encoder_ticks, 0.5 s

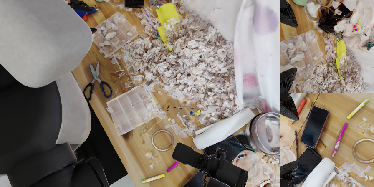R joints 18 -62 -8 -125 39 -6 91, 321 -394 137, 9 -13 -99, 84 55 1, 92. L joints 54 7 29 -135 11 24 -32, 265 335 93, 78 -22 -58, -27 -96 1, 92. Camera 151 -223 943, 13 22 -97, 86 -51 0
2250,1343,1962,622,2497,1982,3081,92,2667,2125,2374,507,2171,2316,1688,92

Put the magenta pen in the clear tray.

2139,1353,2088,693,2496,1872,3050,92,2667,2125,2374,507,2171,2316,1688,92
